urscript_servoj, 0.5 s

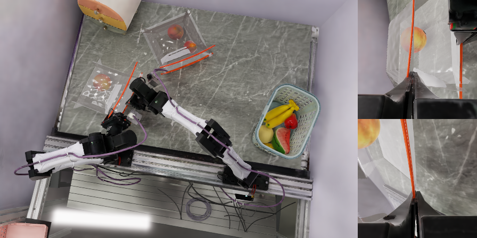R joints 62 135 114 -28 -6 82, 240 256 83, 21 61 -76, -22 -73 -65, 2. L joints -65 29 36 -62 -62 -3, 171 291 185, 91 13 -38, -19 -69 -70, 2. Camera -52 -11 1371, 19 3 -98, 17 -99 0
servoj([1.0826, 2.3569, 1.9849, -0.4972, -0.0995, 1.4236]) # right
rq_move(250) # right
servoj([-1.1321, 0.5092, 0.6227, -1.0754, -1.0884, -0.0458]) # left
rq_move(251) # left

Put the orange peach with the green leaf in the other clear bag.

servoj([1.0932, 2.3814, 2.0506, -0.5975, -0.0337, 1.4315]) # right
rq_move(255) # right
servoj([-1.1534, 0.4974, 0.5831, -1.0502, -1.1276, -0.0381]) # left
rq_move(253) # left
